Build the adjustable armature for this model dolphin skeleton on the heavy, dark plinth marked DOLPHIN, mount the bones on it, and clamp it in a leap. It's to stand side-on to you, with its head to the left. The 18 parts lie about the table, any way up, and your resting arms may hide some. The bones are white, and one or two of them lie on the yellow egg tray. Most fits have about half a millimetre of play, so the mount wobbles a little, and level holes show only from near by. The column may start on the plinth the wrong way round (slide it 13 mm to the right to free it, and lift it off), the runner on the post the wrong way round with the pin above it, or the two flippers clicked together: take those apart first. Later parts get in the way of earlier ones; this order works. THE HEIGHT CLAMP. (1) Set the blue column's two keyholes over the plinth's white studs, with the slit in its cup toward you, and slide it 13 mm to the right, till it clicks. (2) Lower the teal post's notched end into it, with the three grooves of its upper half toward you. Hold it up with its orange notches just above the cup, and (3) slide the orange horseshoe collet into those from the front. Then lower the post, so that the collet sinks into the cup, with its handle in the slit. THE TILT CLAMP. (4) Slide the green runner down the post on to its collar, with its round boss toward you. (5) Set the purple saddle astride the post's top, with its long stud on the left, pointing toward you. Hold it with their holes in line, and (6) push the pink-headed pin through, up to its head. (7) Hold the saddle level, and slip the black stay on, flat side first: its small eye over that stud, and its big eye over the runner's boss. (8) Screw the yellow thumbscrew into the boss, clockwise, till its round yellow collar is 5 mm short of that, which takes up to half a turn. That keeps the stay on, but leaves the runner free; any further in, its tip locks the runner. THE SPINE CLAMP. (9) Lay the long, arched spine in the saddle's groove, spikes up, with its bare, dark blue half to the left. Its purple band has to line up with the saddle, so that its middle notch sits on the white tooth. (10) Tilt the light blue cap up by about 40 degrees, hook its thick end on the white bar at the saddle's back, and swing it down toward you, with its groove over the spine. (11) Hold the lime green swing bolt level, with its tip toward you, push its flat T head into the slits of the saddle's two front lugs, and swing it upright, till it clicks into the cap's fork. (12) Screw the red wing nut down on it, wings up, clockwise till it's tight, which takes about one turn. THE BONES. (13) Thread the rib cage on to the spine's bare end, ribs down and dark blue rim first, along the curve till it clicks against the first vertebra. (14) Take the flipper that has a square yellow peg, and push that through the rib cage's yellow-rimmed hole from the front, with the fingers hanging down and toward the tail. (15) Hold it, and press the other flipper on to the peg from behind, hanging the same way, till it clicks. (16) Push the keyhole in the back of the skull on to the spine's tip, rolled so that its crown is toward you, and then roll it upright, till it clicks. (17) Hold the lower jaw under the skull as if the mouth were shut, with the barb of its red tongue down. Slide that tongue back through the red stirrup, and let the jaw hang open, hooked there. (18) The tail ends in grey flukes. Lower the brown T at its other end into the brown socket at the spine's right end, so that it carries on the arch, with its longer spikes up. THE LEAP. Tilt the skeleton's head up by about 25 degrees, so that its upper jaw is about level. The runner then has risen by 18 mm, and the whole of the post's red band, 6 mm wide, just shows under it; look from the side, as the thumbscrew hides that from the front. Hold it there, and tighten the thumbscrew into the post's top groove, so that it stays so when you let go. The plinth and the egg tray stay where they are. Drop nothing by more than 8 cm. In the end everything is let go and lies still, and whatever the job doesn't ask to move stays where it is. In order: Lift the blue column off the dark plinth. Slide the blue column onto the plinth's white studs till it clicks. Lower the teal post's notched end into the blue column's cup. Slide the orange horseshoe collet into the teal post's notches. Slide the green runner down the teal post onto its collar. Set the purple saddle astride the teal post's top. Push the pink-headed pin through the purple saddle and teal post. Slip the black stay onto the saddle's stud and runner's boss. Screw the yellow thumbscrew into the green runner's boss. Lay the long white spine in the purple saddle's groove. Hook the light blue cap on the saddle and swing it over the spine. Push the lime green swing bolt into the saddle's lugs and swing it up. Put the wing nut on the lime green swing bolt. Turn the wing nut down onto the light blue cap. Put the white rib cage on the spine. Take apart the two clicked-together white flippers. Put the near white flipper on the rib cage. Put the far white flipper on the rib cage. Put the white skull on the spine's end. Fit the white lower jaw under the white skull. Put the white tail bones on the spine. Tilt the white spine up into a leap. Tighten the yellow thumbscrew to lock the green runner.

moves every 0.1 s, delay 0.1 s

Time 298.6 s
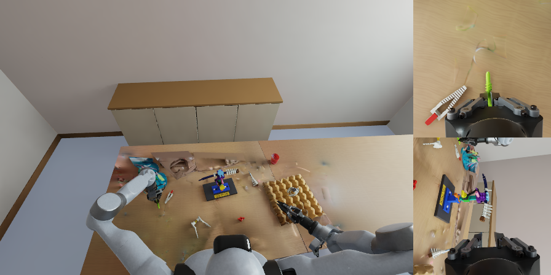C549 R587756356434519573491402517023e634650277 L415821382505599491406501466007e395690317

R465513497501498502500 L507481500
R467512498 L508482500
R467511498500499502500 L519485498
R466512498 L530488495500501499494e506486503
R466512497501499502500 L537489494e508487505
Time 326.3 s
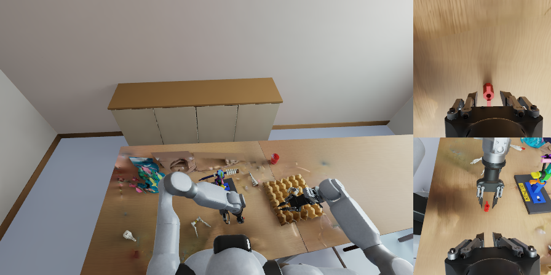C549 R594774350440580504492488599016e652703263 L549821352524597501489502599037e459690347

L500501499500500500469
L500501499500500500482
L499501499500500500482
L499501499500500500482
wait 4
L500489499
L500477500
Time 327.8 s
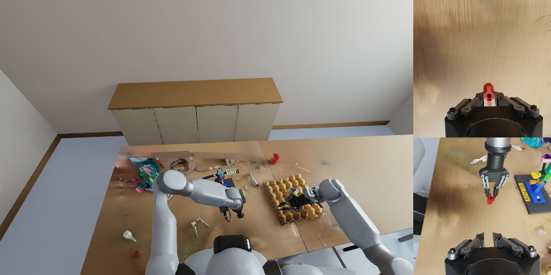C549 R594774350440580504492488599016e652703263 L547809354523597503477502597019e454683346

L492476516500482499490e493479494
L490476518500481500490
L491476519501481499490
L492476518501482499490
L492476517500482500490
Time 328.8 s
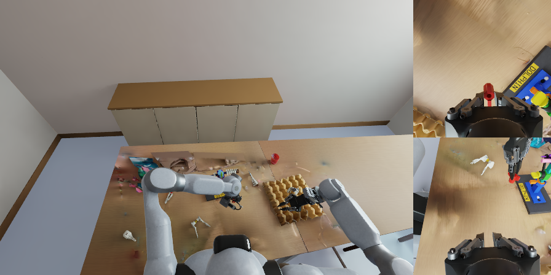C549 R594774350440580504492488599016e652703263 L538787371516597516420503560019e447670341

L494477518500481498490
L492475521501480499490
L492474520501481500490e493503500
L492474520501481500490e492508501
L494477517500480498490
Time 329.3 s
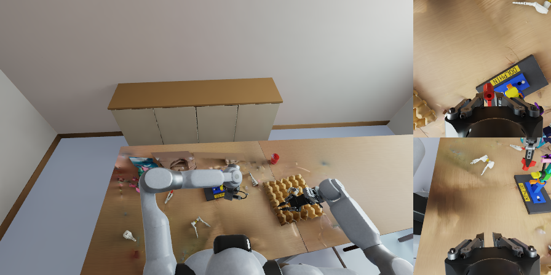C549 R594774350440580504492488599016e652703263 L533776381509597521403503525019e444669340

L493477518500481498490
L492475519500481499490
L492474520501481499490e502498500
L493475519501481499490e503498500
L493477517500481499490
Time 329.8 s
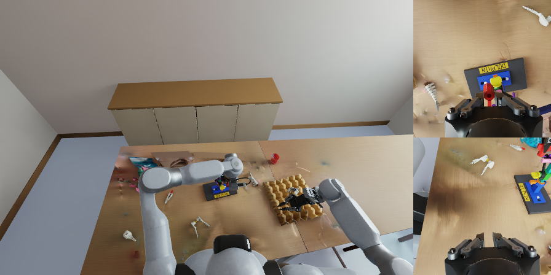C549 R594774350440580504492488599016e652703263 L528766389503598522400504494019e444668340

L492476519500481500490
L493474519500480499490
L492474519501480499490
L492475519501481499490
L492475518500481499490e515484495
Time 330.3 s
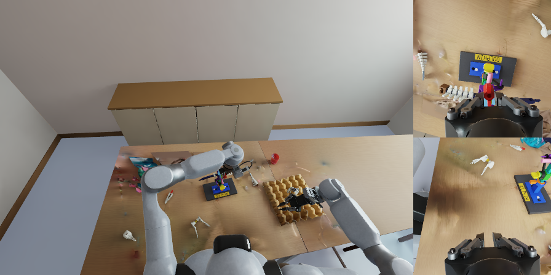C549 R594774350440580504492488599016e652703263 L523756397496598520409504460019e447665339

L492475519500480499490e517482494
L489474521502480501490
L493487514501487500490
L498499508501494500490
L499505503500497500490e507495498
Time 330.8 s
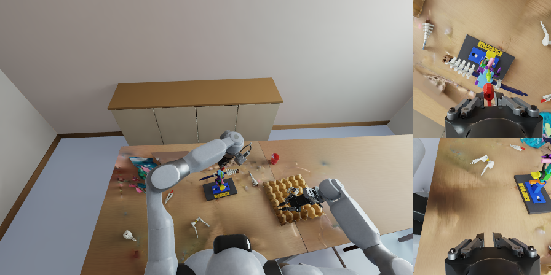C549 R594774350440580504492488599016e652703263 L519747405491598518424505436019e453661338

L501505502500497500490e507494497
L498502505501497500490
L499503504501497500490
L500504503
L501502502
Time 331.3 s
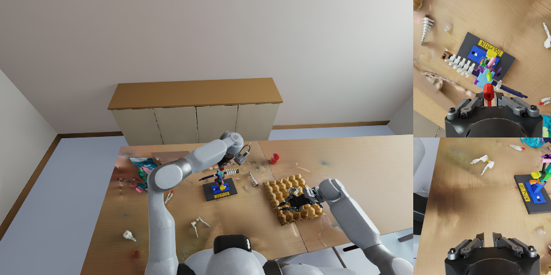C549 R594774350440580504492488599016e652703263 L518750406490598517427504432019e455660338

Le503496498
L501498501e503495498
L500497502
L501497501
L501498501
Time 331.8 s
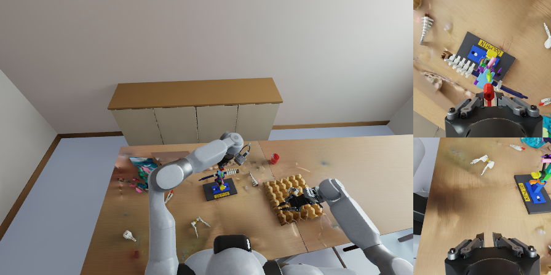C549 R594774350440580504492488599016e652703263 L518751406489598517427504432019e456660338

L501498501
L501498500
L501499500
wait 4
L501503499
L501505497499500501490
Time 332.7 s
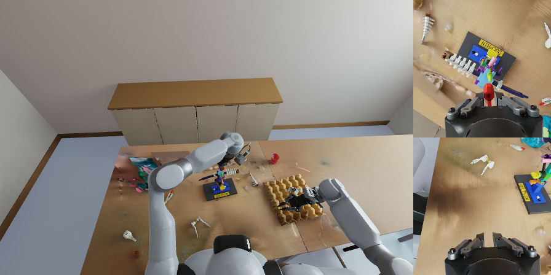C549 R594774350440580504492488599016e652703263 L519751406490598518427505432019e456659337

L500507496
L500507497499501501490
L499507497499501501490
L500507496
L500506497499501502490e506497499
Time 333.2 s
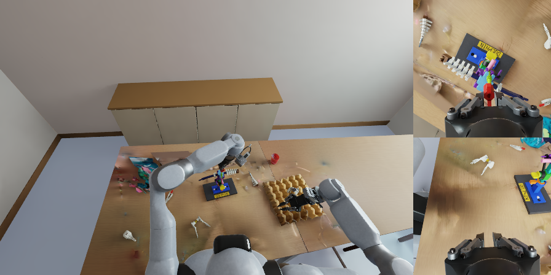C549 R594774350440580504492488599016e652703263 L519753405489598517426503432019e457660338

L499504499e506497498
L498500501
L498499501
hold
hold
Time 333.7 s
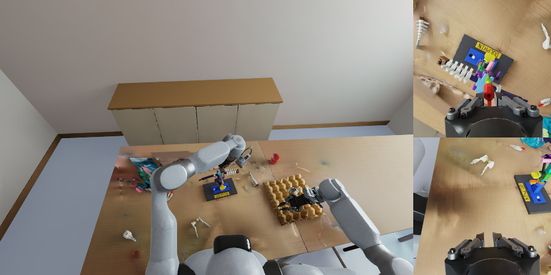C549 R594774350440580504492488599016e652703263 L519754404488598516426502433019e459660338

hold
L499502500
L499504500
L499506500
L499508499
L499508499
L500507499
L500507499
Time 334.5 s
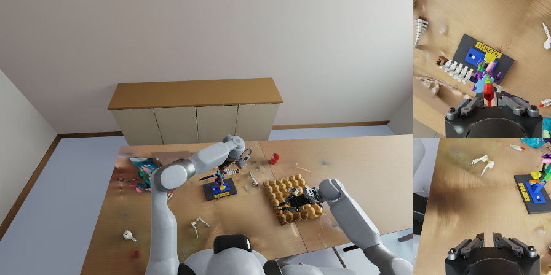C549 R594774350440580504492488599016e652703263 L519756405488598516426502433019e459660338

L500508499
L500509499
L500508499
L500508499
L500508499
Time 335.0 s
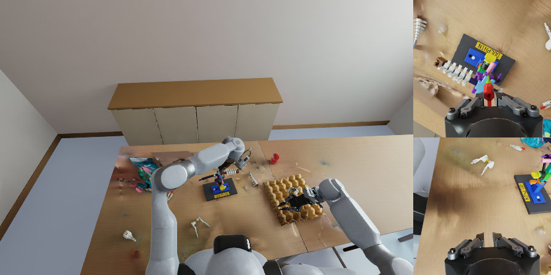C549 R594774350440580504492488599016e652703263 L519759405488598516426502433019e459661339

L500508498
L500509498
L500500500
L500500500500500500490
hold
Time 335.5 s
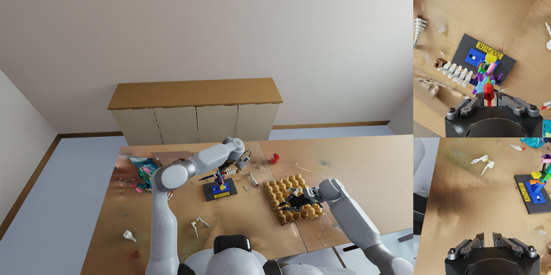C549 R594774350440580504492488599016e652703263 L519760405488598517426502433019e459662339

hold
hold
hold
L500503499
L500506498499499501490
L500506498
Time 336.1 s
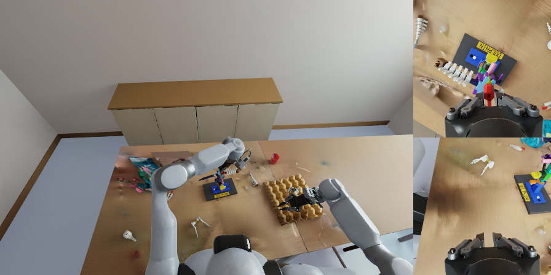C549 R594774350440580504492488599016e652703263 L519760405488598517426503433019e459662339

L500508498499499501490
L500500500500500500490
hold
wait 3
L500503499496499501490
L499505498493499501490
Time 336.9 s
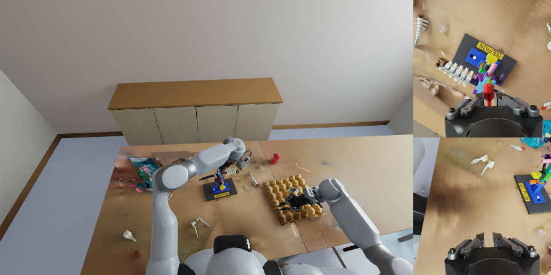C549 R594774350440580504492488599016e652703263 L520760405487598516427501432019e460663339

L500505499495499501490
L500502501499499504490
L502499501501500507490
L507501497503500504490
L505501498506500501490
